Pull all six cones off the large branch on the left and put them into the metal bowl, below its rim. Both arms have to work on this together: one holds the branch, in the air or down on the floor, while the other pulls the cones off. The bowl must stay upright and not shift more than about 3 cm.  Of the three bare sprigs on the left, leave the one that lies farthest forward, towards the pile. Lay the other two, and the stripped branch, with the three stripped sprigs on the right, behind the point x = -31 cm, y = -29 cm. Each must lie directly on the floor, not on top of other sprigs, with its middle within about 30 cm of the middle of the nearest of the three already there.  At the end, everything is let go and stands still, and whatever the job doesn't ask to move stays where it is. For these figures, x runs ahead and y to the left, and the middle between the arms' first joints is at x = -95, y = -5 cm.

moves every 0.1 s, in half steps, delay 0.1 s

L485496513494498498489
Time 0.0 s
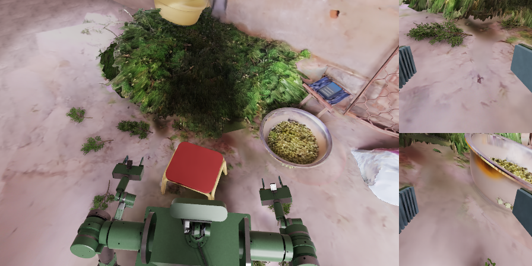C556 R614807380508536593596471503086e625802233 L415807413508539592600501491086e398814273

R502494502 L466494527490494495489
R502494502 L436482551483488491479
L411476571475484490481
L400462584479484490491
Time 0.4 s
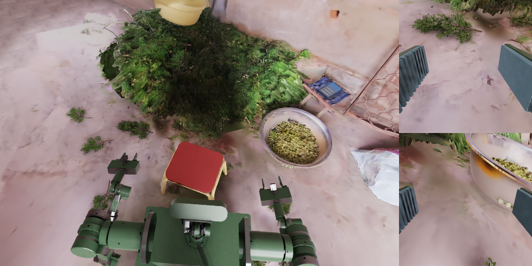C556 R614807380508537593596471503086e625802233 L403806422504552585600494498059e388813291

L398458586481486489500
L398462588483484489500
L398462590485482487500
L405474593483478483500
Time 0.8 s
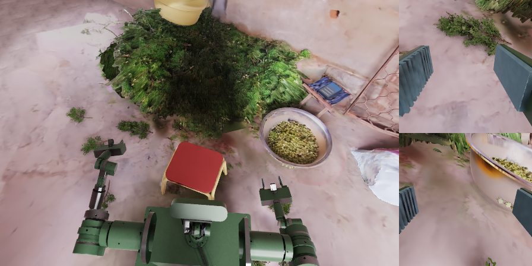C556 R614807380508537593596471503086e625802233 L382799441501564577598486511055e376806320

L407484597485474483500
L434518587489462483500
L460550577491450481500
L495582546497442486500
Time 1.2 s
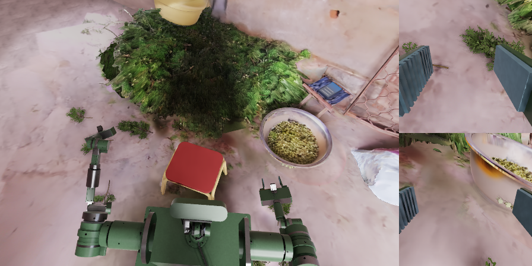C556 R614807380508537593596471503086e625802233 L366805459488572568588476540055e380800338

L517596519504434496500
L520590498504434506500
L507574489505434512500
L490556495503438518500
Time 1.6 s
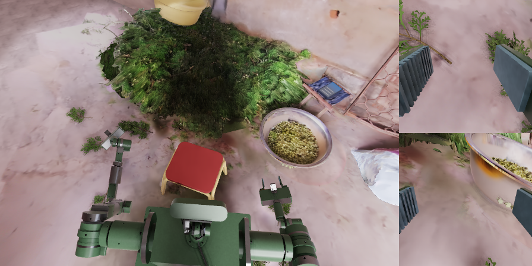C556 R614807380508537593596471503086e625802233 L367821460458569559562475574055e400804342

L476540502502440520500
L477520508501458516500
L483506509501474510500
L490502505500486504500
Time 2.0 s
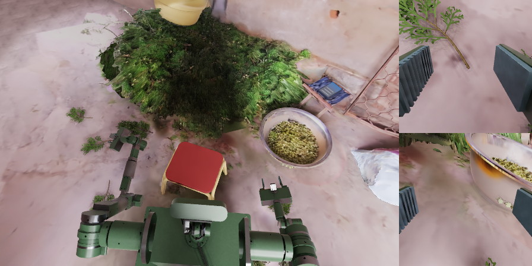C556 R614807380508536593596471503086e625802233 L363830460432562539533479592055e413800349

L498498502
hold
hold
hold
hold
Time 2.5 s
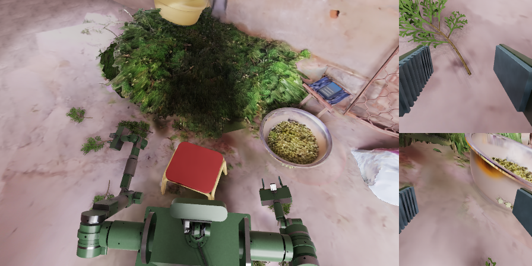C556 R614807380508536593596471503086e625802233 L362830461429561536530479593055e413798352

hold
hold
L496514506500500500489
L491530513500500500489
L487542517500500500480
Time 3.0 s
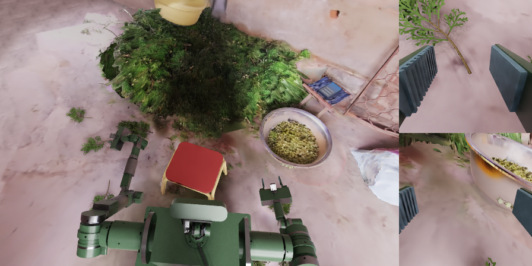C556 R614807380508536593596471503086e625802233 L363833461429561536530480593046e413798353

L485550519500500500483
L485538517500500500491
L487526513500500500495
L490514507500500500479
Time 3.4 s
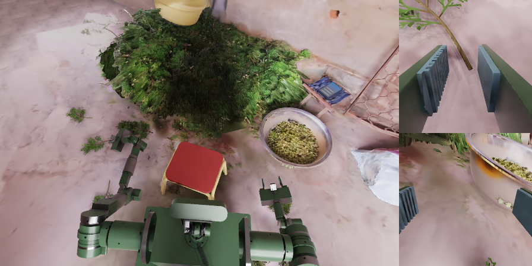C556 R614807380508536593596471503086e625802233 L360843465430561536530480593025e411796355

L494506502500500500480
L498502502500500500489
L500502502500500500491
L500500500500500500492
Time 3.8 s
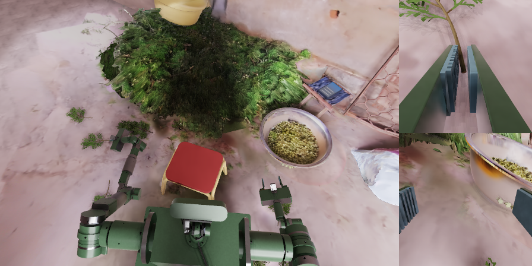C556 R614807380508536593596471503086e625802233 L359843465430561536530480593008e411795356

L500500500500500500492
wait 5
L500488500
L500476500
L504452500500510506492
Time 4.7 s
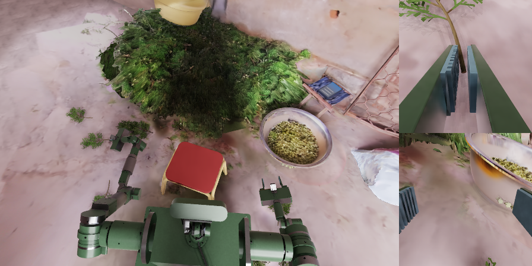C556 R614807380508536593596471503086e625802233 L359841466430561536530479593008e410796354

L508432499501520514492
L526416494500536522492
L541402491498550530492
L557396488500550530492
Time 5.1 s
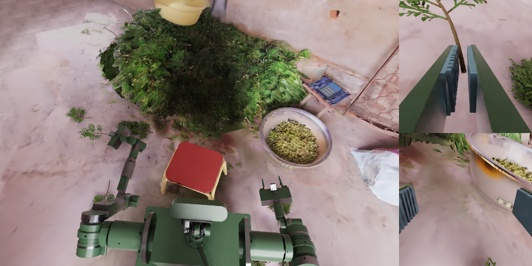C556 R614807380508536593596471503086e625802233 L364821466433550555557487581008e407802346

L571398485500548530492
L581402484500546528492
L587406481498544526492
L595410481500542524492
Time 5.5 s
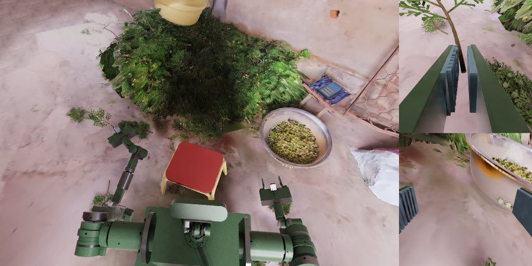C556 R614807380508536593596471503086e625802233 L382799463447537577583503555008e400808335

L599414481500540524492
R492494505500496496483 L603420480500540524492
R483486509501492492483 L605424480500538522492
R455460521505478482463 L611430478500538524492
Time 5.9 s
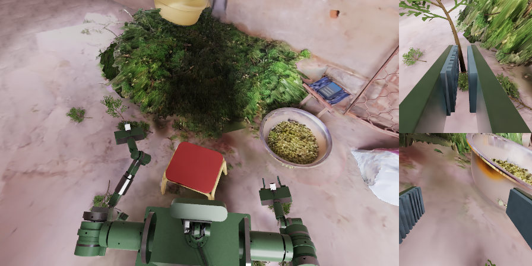C556 R612805381506536593595468506071e628802238 L405781458467529590594520528008e395808334

R430436531506466471467 L615432477500538524492
R417420540508464467482 L617438477500538522492
R409412545506462467494 L619444477500540522492
R406412551506464469500 L623450477500540524492
